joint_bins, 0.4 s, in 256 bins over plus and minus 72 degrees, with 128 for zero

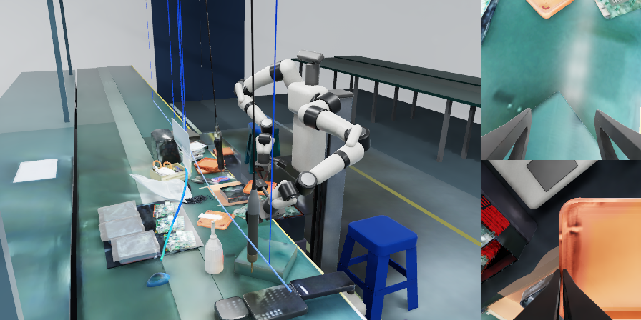R joints -59 41 -107 -132 -39 42 -62, 196 -27 90, -1 -1 -100, 60 80 -1, 2. L joints 16 84 13 -96 30 -14 -77, 387 397 135, 12 -63 -77, -98 -18 0, 55. Camera 917 1635 848, -32 -88 -34, -94 34 0

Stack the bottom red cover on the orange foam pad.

113 174 110 123 122 97 149 0 128 128 128 128 128 128 128 159
